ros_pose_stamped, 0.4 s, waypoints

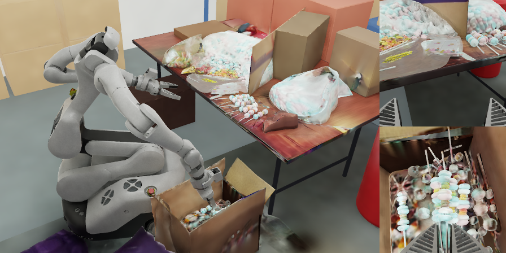R 436 -369 363, 31 12 -94, 33 -94 -1, 16. L 341 267 625, 93 2 -35, 1 -100 -2, 119. Camera 165 -1605 1674, 11 82 -56, 99 -13 0
right_pose: {position: {x: 0.4357, y: -0.3693, z: 0.3626}, orientation: {x: -0.972, y: -0.164, z: -0.163, w: 0.032}}
right_gripper: {position: 0.0161}
left_pose: {position: {x: 0.3412, y: 0.2672, z: 0.6250}, orientation: {x: -0.823, y: 0.001, z: -0.568, w: 0.011}}
left_gripper: {position: 0.1191}

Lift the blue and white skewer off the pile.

right_pose: {position: {x: 0.5030, y: -0.2798, z: 0.4675}, orientation: {x: -0.984, y: -0.109, z: -0.142, w: 0.026}}
right_gripper: {position: 0.0167}
left_pose: {position: {x: 0.3416, y: 0.2666, z: 0.6252}, orientation: {x: -0.823, y: 0.001, z: -0.568, w: 0.011}}
